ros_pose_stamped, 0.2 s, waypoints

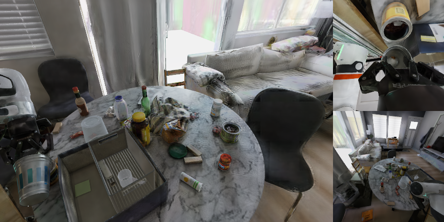R 251 12 126, -31 -68 -67, 90 -43 1, 60. Camera 238 -521 584, 66 47 -59, 58 -82 0
pose: {position: {x: 0.2512, y: 0.0123, z: 0.1264}, orientation: {x: 0.772, y: 0.486, z: -0.344, w: 0.222}}
gripper: {position: 0.0600}

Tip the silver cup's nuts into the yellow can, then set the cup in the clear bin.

pose: {position: {x: 0.2535, y: 0.0241, z: 0.1250}, orientation: {x: 0.776, y: 0.488, z: -0.343, w: 0.204}}
gripper: {position: 0.0608}
